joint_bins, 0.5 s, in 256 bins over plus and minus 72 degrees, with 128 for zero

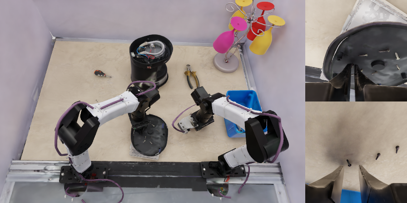R joints 22 86 44 -47 1 -95, 233 -249 20, 3 -1 -100, 89 46 3, 25. L joints -48 101 71 -61 0 -67, 172 61 63, -1 2 -100, 30 -95 -2, 4. Camera -146 61 956, 46 -6 -88, -4 -100 5

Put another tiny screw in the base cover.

128 129 129 128 128 128 73 128 128 128 128 128 128 0
